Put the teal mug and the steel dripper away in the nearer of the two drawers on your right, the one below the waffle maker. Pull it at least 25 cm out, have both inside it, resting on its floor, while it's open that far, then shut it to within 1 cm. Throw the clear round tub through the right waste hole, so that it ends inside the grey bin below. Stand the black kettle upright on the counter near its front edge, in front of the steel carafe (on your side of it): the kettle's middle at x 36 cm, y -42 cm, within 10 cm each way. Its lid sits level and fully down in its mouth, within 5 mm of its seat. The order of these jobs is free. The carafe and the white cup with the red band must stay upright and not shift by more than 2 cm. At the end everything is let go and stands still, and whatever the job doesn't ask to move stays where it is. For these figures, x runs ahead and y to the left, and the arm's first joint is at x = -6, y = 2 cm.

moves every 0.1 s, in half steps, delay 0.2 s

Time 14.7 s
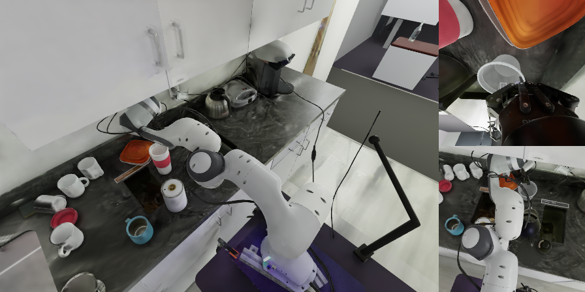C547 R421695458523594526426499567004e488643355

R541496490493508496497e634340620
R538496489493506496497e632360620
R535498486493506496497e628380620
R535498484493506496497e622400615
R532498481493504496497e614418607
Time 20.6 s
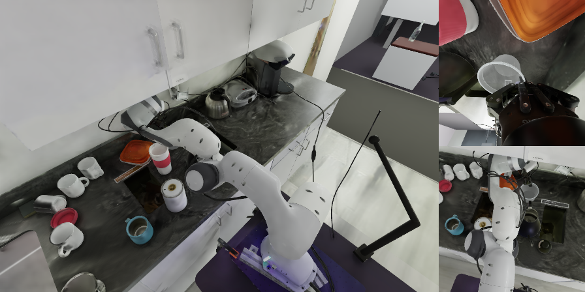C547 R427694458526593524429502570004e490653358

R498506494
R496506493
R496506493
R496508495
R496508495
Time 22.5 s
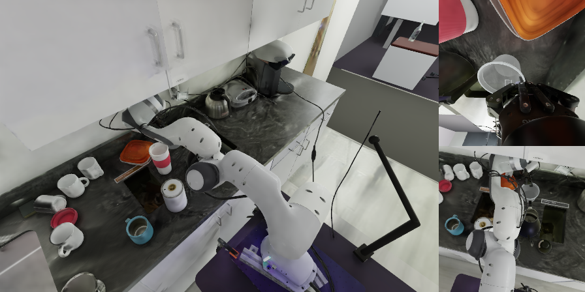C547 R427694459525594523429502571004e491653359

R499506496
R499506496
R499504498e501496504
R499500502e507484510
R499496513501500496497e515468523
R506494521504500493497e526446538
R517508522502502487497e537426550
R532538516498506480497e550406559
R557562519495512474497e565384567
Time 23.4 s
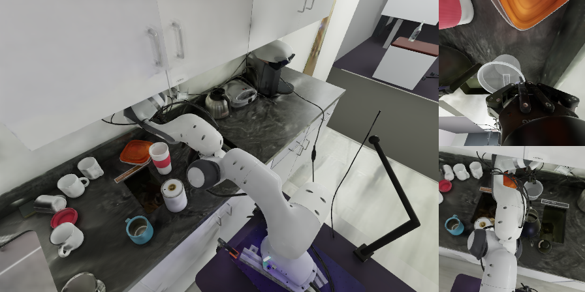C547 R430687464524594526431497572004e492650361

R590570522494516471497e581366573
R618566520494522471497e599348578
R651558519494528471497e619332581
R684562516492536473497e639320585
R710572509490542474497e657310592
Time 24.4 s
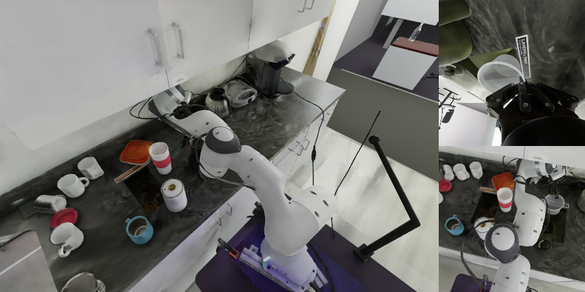C547 R469695478548587514455511588004e496635365

R553510483502506501497e656352574
R531504483505500503497e645362565
R518498484507498504497e637368557
R513496486509496504497e632370554
R513496486509496504497e631372552
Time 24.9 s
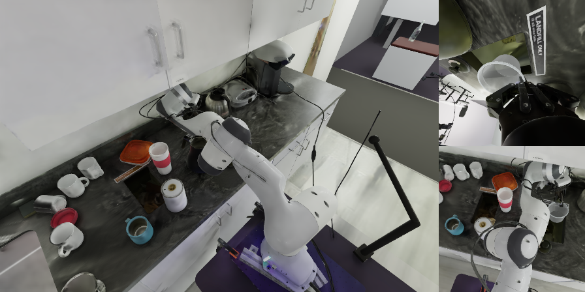C547 R480699477553585504464518591004e501630369

R513496488509496504497e631374552
R513496488509496504497e631374552
R514498490510496506497e632374554
R512498492510494506497e629376553
R513498494510494506497e629378553
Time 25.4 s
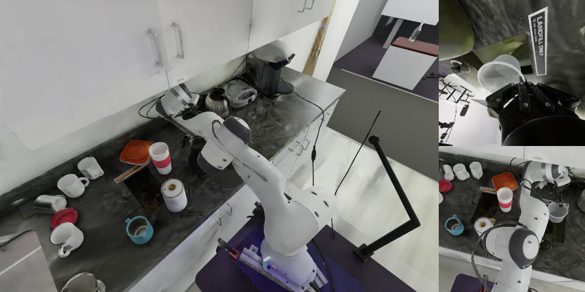C547 R480699476553585504464518591004e502629369

R513498494510494506497e629378553
R513498494510494506497e629378553
R513498494510494506497e629378553
R512500492510494506497e629378553
R512500492510494506497e629378553
R512502492510494506497e629378553
R512504492510494506497e629380553
R512504492510494506497e629380553
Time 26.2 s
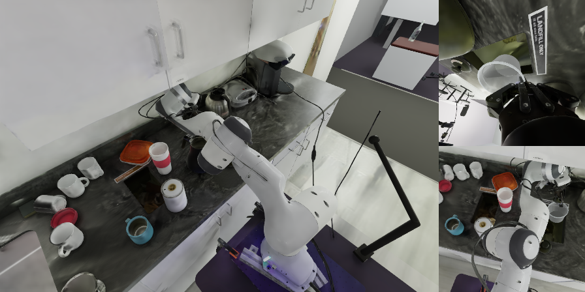C547 R480698476553584504464518592004e502629369

R512506492510494506497e629380553
R510506493510494506497e629380553
R510506493510494506497e629380553
R510506493510494506497e629380553
R510506493510494506497e629380553
R510506493510494506497e629380553
R506506498500502500497e488518493
R506506498e478536488
R503508495e473554485
R498508494e473568487
R499506496e476582490
R502504499e484590496
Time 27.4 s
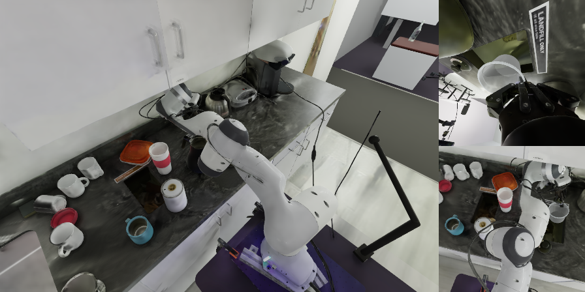C547 R481698476554584504465519592004e500632368

R505504503e495594505
R506506507e508596514
R508506506e519596524
R508506506e532592532
R507504502e543584540
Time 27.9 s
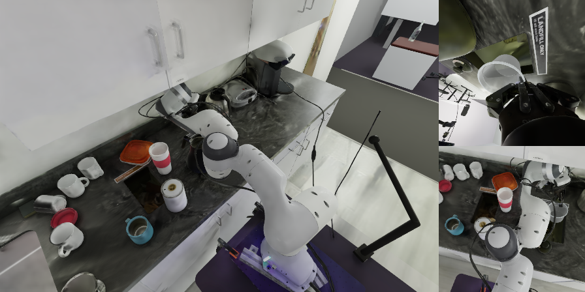C547 R480698476553584503465519592004e498644368

R506502500e552572543
R504500499e560560549
R504498501e567546554
R507498502e556530544
R509498504e545516535
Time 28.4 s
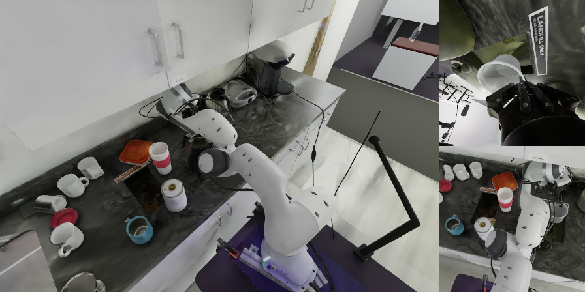C547 R480699476554584504465518592004e502655372

R509500504
R507502502
R502506499
R499506498
R499508496
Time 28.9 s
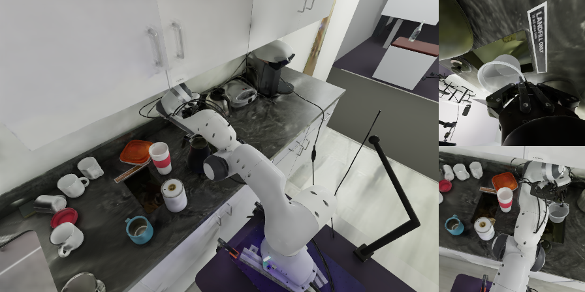C547 R481698477554584505466517593004e508658377

R501508496
R501510496
R501510498
R503510497
R501508498
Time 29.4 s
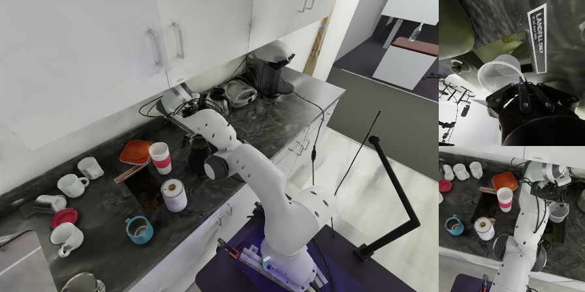C547 R481697477553585504465517592004e509658377

R501508498
R501508498
R501508498
R501508498
R501508496
R501508496
R501508496
R501508496
R501508496
R501508496
R501508496
R501508496
R501508496
R505520496494508502497
R511532495491516507497
R516548491488524510497e520454519
R522574481483528507497
R520592476480528502497
R516596468479526498497e529416523
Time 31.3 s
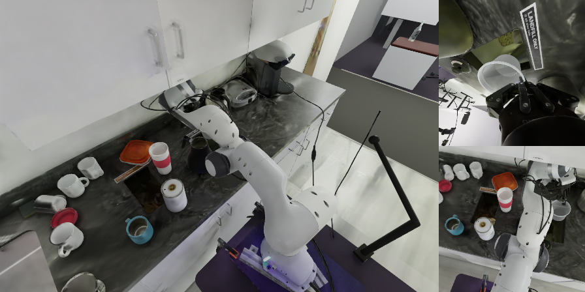C547 R482694479547588503469513594004e511655379

R514586461478520496497e524418518
R512574455477516494497
R510566454481510491497
R506562455482508488497
R504562455484506488530
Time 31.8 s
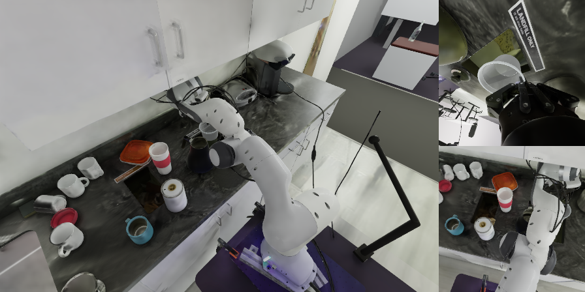C547 R484699481540592495480514597004e514648382

R506564457484504488530
R509562460484504486528
R509562460484504486519
R512564461484502486509
R514564461484500486500
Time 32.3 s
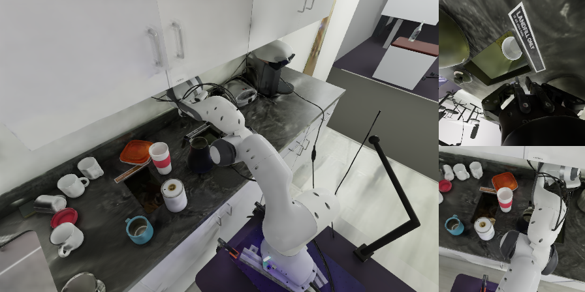C547 R483699480539592494482515597028e515645383

R512566463484498486500
R511562466484498488500
R506554471487496489500
R504540476490498493500
R500524485493498496500
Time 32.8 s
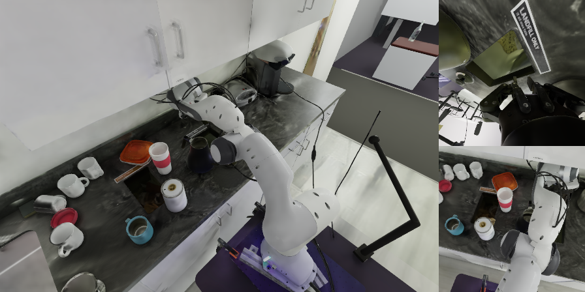C547 R485703478542590490484518597033e516643383

R498508494
hold
R499494502
R497494503
R499496502
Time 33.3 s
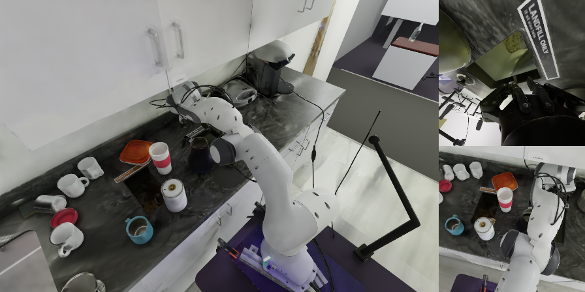C547 R485707475544589487484522596033e515643383

hold
hold
hold
hold
Re502492499
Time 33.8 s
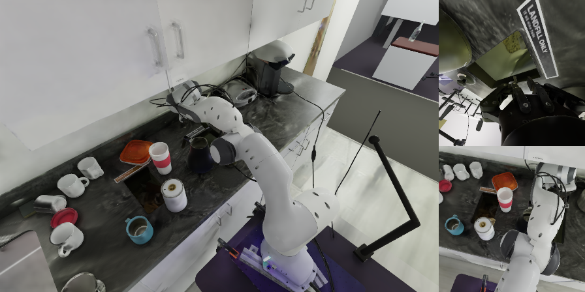C547 R485707475544589487484522596033e516642383

R501500498e506462500
R503500495e512434499
R506500492500502500500e513422496
R507496490e513426496
R507494488
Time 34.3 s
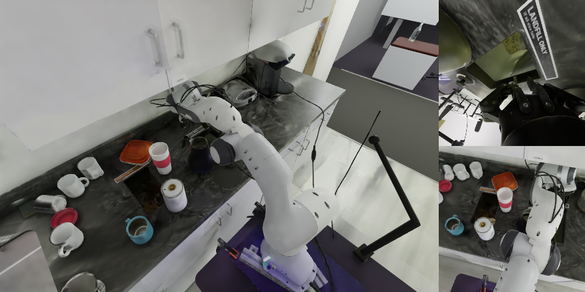C547 R485707476543589487483522596033e516641383

R505492488
R502494491
R500496494
R501500496503504497500
hold
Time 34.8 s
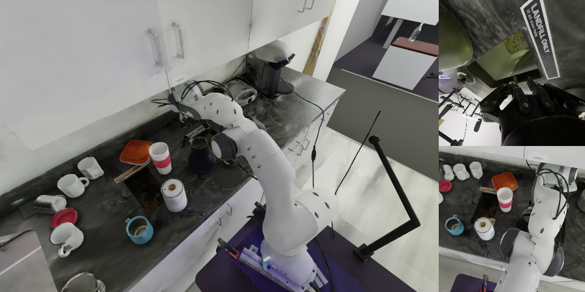C547 R486707475543589486482523596033e517634383

hold
hold
hold
hold
hold
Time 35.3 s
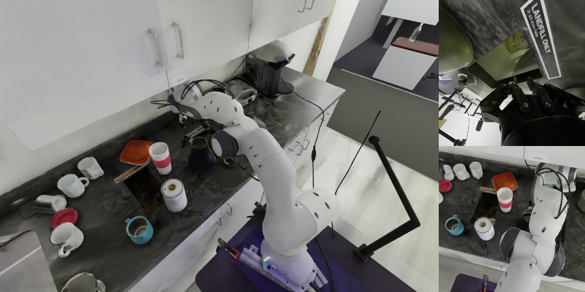C547 R486707474544589487484522596033e517632382

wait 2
R493484483500496500500
R488468466500492500500
R495452460500490500500
R506440461499490498500
R541448455499486498500
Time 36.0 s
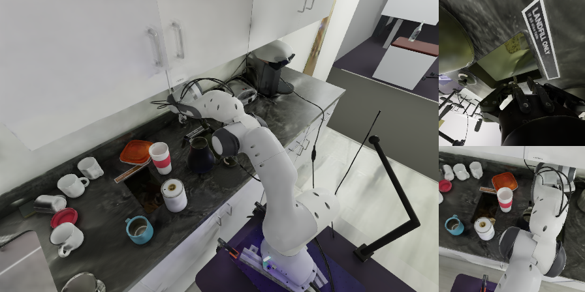C547 R484706473543589488482521596033e518627381

R571464451499482496500
R604480433495474497500
R624484417493466498500
R636484393489452499500
R647494360484442496500
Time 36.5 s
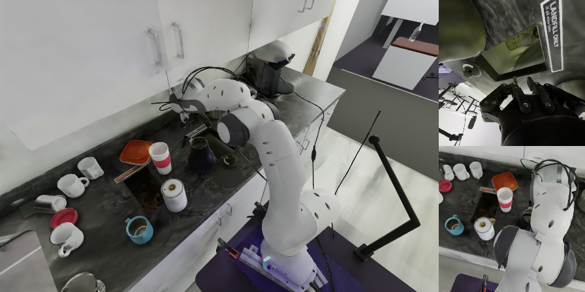C547 R490697469544590495473518595033e524607375

R645506322478430496500
R644524284473422493500
R614532259467416493500
R584496254469412501500
R535460257468410505500
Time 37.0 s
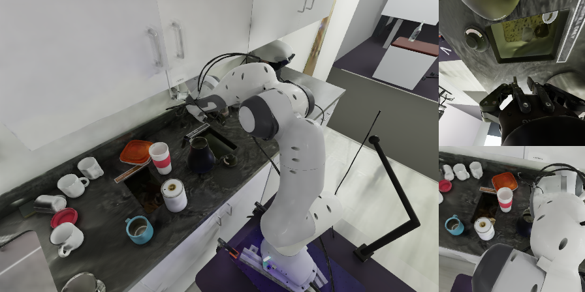C547 R504685462540591513441514580033e537583360

R500500500500500500500
R500500500500500500500
R503496518
R504496520
R504496520
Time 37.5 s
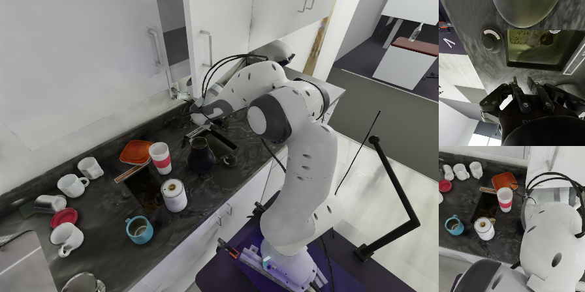C547 R506687453539591514434517573033e541577352

R504496520
R504496520
R504496520
R502496520
R499496519
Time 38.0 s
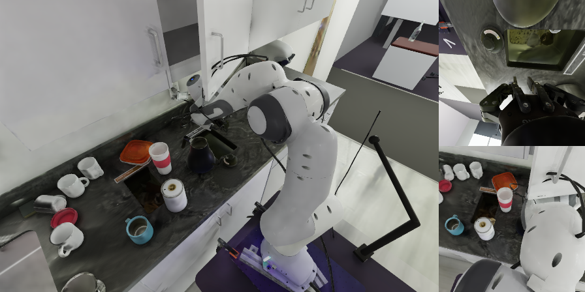C547 R506687453539591514434517573033e541577352

R496498516
R494502510
R495504505
R496502501
hold
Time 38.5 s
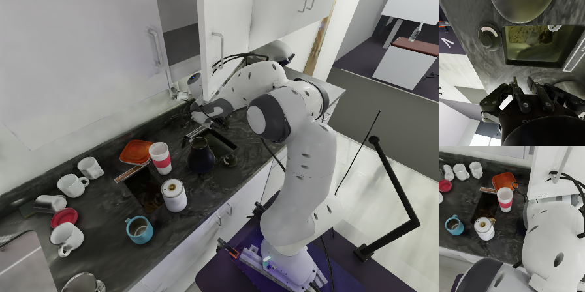C547 R507686455538591514435516574033e541578353

hold
R501496496
R501498496
R503498497
R503498497
R505498496
R503498497
R503498497
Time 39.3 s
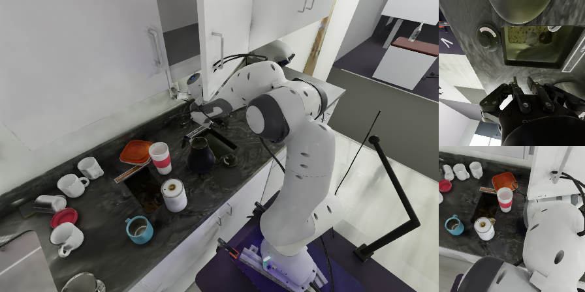C547 R506686456538591514435516574033e540578354

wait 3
R515516485
R529534471
R546540443498494501500
R555538422499488504500
R545506402498476507500
R533474391496464509500
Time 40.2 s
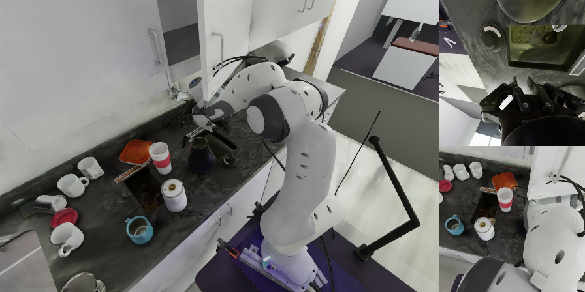C547 R510691452540591512435519573033e541577352

R500422390493446512500
R471388390488432516500
R443368396486424516500
R429364404486420516500
R403356424493422519500
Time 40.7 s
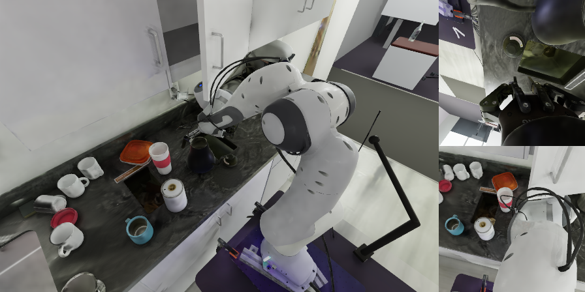C547 R512685436534593515417522551033e546570337

R500500500500500500500
R500500500500500500500
R511502509
R509500508
R506500507
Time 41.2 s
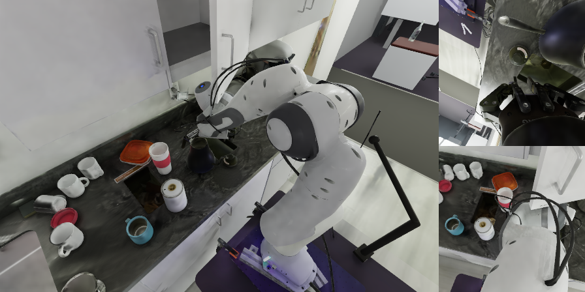C547 R510685430531594512411524538033e547568332

R504500505
R501500504
R501500504
R499506504
R499512504
R499520504
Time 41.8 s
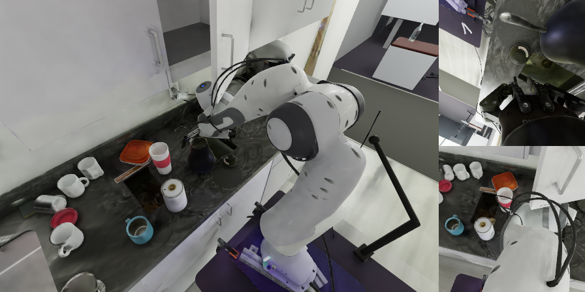C547 R511685431531594512411524538033e548568333

R499526504
R497530505
R495532505
R495532505
R495526504
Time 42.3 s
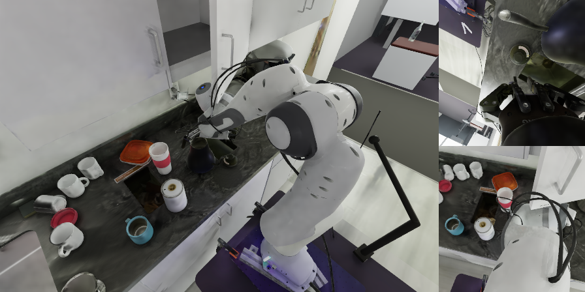C547 R512686431532594512411525539033e547569334

R497526503
R499526504
R499528504
R501530504
R501532504
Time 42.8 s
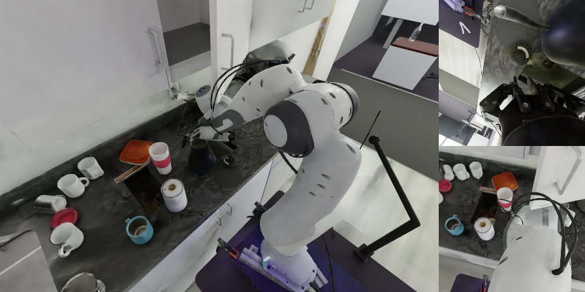C547 R512689431532594512411526539033e546569336

R501532504
R501532502
R501526502
R498520501
R498516501
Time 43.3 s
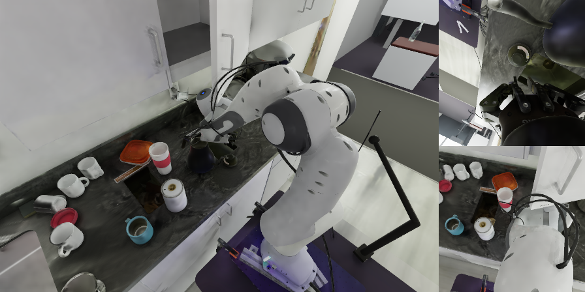C547 R512693432532594512411526539033e546570338

R498512501
R498512501
R498512501
R500510500
R500506500
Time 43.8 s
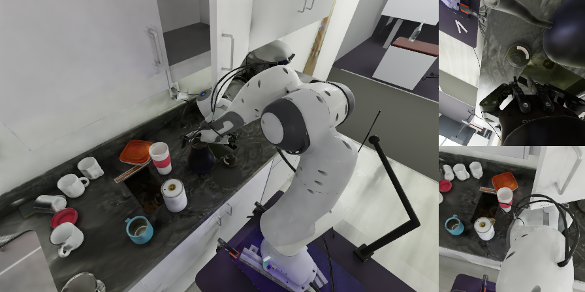C547 R512694432532594512411525539033e546570338

hold
hold
hold
hold
R524502489502494501500
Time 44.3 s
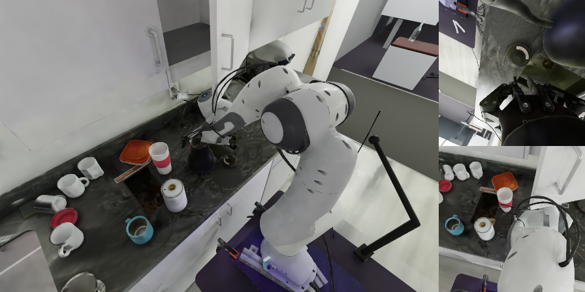C547 R512695432531594513411524539033e546570338

R550504479503488503500
R580504467505482505500
R600498457505478505500
R609486450505474505500
R610480448508472506500
R596456450510466507500
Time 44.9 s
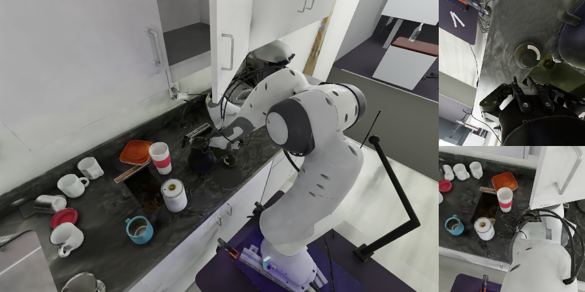C547 R522699430528595517408521534033e549568334

R584436453511460509500
R559408460513454511500
R538390466516450512500
R520376467516448514500
R508368469515446516500
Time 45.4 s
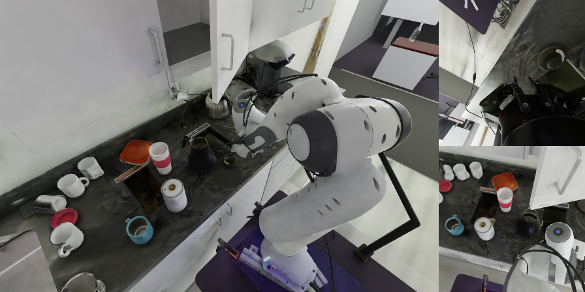C547 R537692425519594528402515516033e558566316

R501362468515444516500
R498358470516442518500
R493350469514438519500
R489342468514436519500
R477328471514432519492
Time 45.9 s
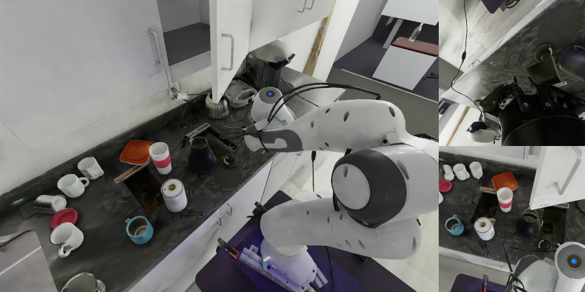C547 R540668424500591542401507486033e572570293

R471314477514430521492
R460304484514428521484
R456302492514428521491
R449304498514428519484
R447306503511428518491
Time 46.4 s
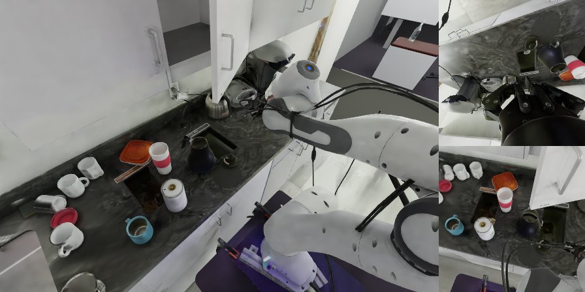C547 R537636422474584548413502451019e593581280

R441334511511434516486
R438360516508440514494
R433400521505458509495
R432426524499472504500
R433450527498482501500
